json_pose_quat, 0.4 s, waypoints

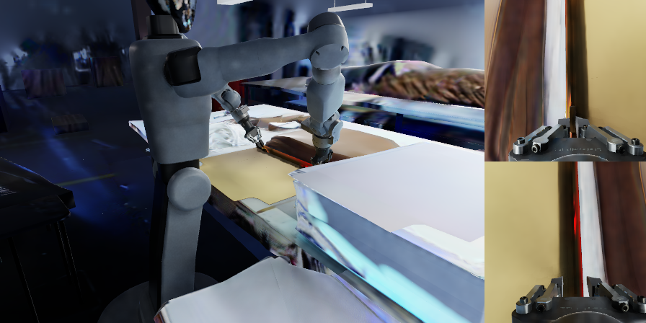R 558 -96 24, 35 41 -84, 90 8 42, 30. L 523 309 13, 43 -35 -83, -90 -8 -44, 9. Camera -261 -1042 515, 41 84 -34, 89 -45 -2
{"right": {"position": [0.558, -0.096, 0.024], "rotation": [0.006, 0.616, 0.736, 0.280], "gripper": 0.030}, "left": {"position": [0.523, 0.309, 0.013], "rotation": [0.033, -0.676, 0.678, -0.288], "gripper": 0.009}}

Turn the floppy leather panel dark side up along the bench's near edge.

{"right": {"position": [0.562, -0.095, 0.015], "gripper": 0.028}, "left": {"gripper": 0.000}}
